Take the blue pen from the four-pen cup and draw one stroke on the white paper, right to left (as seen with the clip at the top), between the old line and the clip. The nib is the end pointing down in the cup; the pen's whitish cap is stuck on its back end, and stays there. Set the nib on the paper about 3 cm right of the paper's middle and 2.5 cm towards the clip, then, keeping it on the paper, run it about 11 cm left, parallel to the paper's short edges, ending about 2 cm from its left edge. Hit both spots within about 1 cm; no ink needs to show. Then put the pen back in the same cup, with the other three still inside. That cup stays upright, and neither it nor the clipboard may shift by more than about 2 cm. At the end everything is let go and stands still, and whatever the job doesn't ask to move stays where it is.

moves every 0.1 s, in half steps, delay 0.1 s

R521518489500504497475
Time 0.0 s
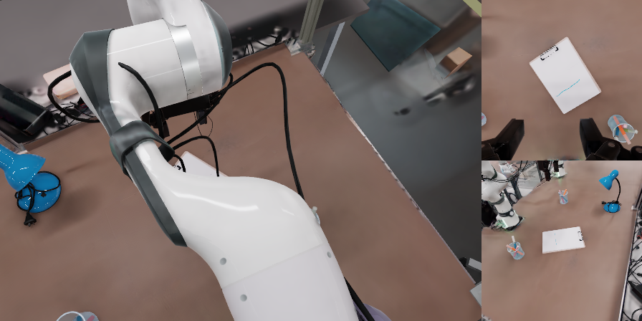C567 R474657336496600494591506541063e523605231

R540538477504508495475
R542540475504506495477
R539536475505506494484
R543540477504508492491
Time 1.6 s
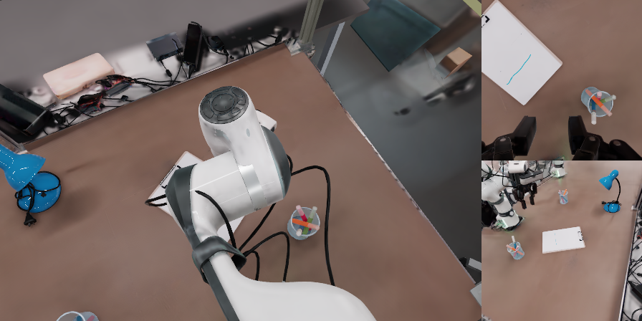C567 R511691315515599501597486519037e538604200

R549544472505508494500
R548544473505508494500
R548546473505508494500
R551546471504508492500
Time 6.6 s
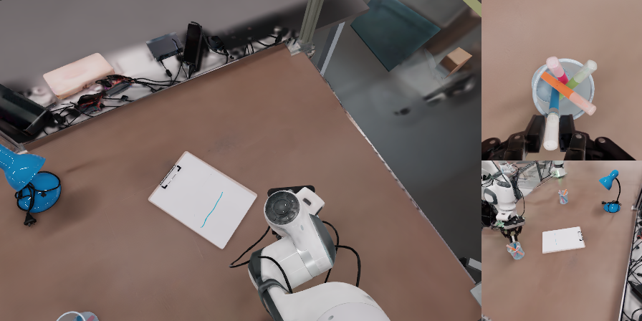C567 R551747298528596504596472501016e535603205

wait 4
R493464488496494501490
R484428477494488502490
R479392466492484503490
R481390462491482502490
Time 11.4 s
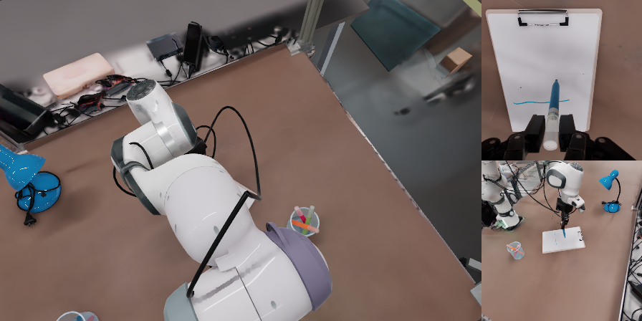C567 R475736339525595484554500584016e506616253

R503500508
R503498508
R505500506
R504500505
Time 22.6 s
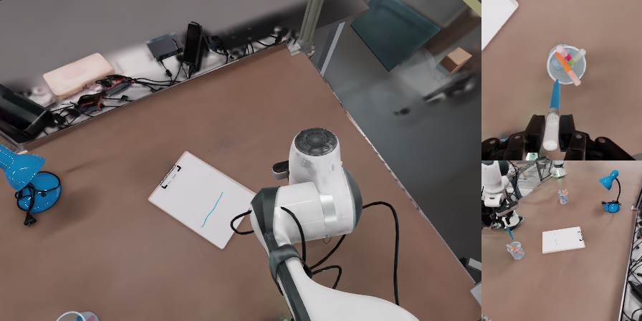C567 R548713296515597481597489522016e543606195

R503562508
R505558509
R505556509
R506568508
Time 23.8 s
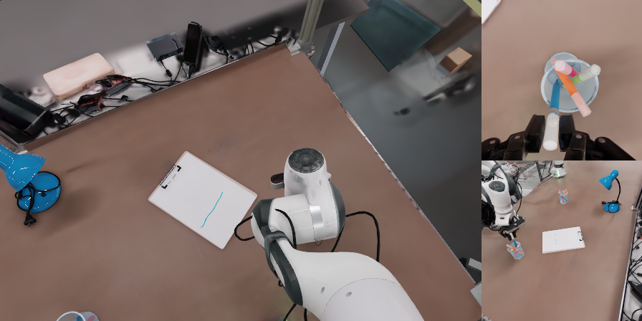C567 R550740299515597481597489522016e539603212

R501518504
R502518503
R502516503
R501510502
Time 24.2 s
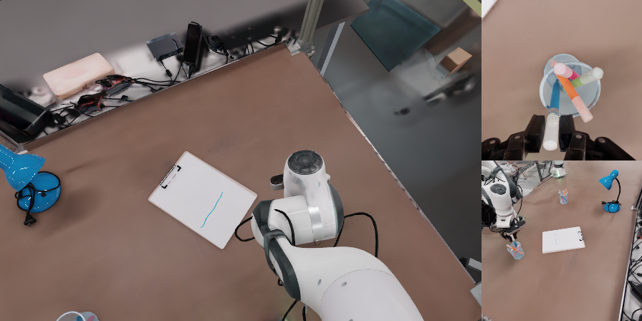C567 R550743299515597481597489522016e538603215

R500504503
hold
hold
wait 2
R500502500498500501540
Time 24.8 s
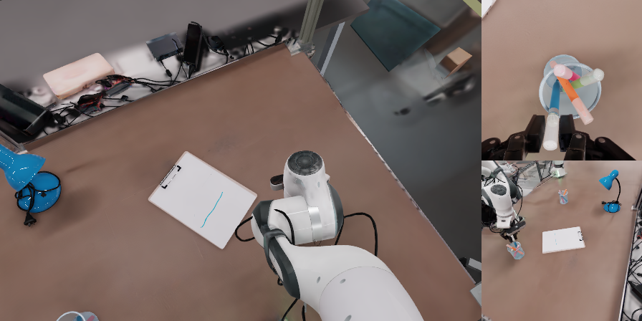C567 R550743299515597481597489522016e538603216

R500500500500500500540
R498498501500500500540
R498496501500500500540
R495464506500500500533
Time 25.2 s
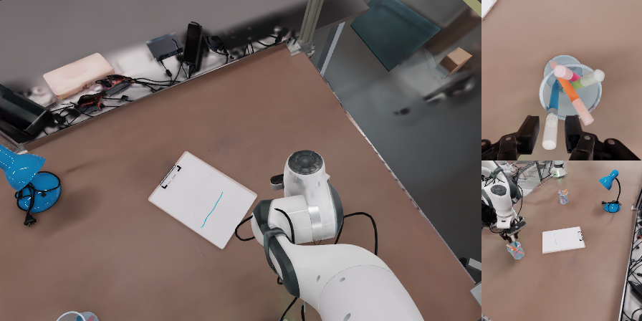C567 R550743299515597481597489522033e538603215

R490430510500500500526
R484394515500500500520
R482388516497500500513
R489436509497500500506
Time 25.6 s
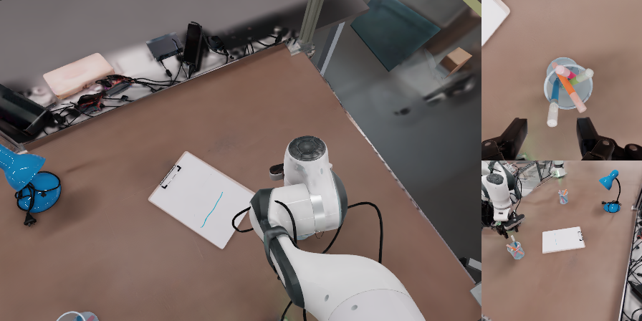C567 R548728302515597482597489522060e540603209

R496484501
R502512496
R503504500
R503496500
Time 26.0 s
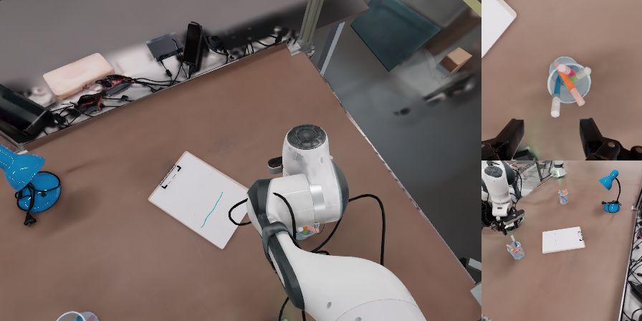C567 R547723303515597481597490522063e540604207

hold
hold
hold
hold
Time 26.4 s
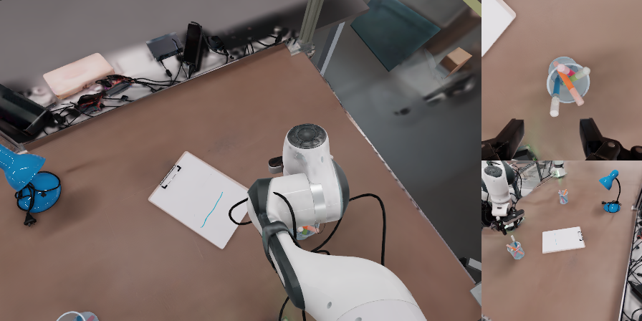C567 R547723303515597481597490522063e540604207

hold
hold
hold
hold
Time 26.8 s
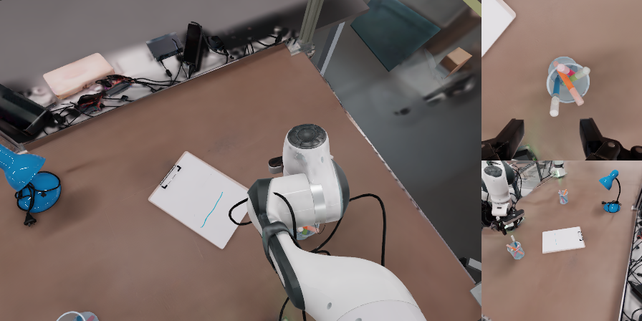C567 R547723303515597481597490522063e540604207

hold
hold
hold
hold
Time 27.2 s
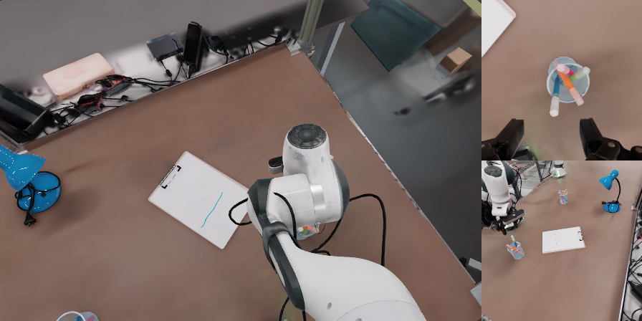C567 R547723303515597481597490522063e540604207

hold
hold
hold
hold
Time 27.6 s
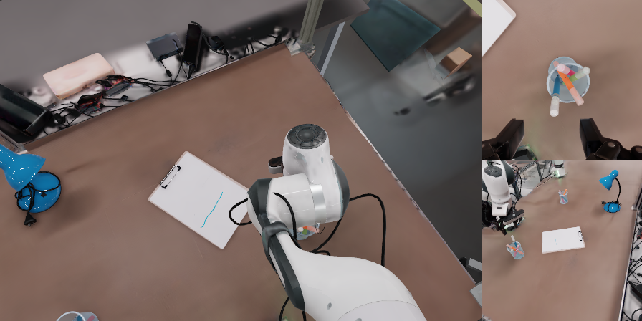C567 R547723303515597481597490522063e540604207

done
